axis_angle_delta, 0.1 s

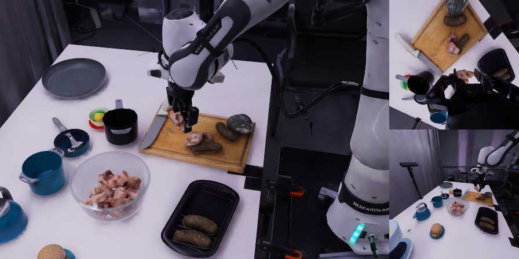R 480 -200 170, 0 0 -100, -67 74 0, 58. Camera 260 712 970, 15 -74 -66, -98 -20 0

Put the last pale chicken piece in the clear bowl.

position: 2.1 2.9 -0.2; rotation: -0.09 -0.99 -0.10 0.2; gripper: 1.8
